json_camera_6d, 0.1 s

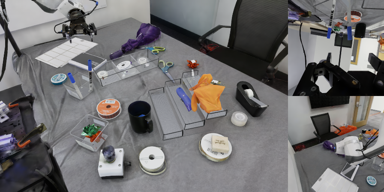R -278 -245 880, 29 83 -48, 94 -16 29, 87. Camera 601, -6 -75 -66
{"arm": {"position": [-0.278, -0.245, 0.880], "rotation": [-0.162, 0.536, 0.828, 0.944, -0.160, 0.288], "gripper": 0.087}}

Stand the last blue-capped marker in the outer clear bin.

{"done": true}
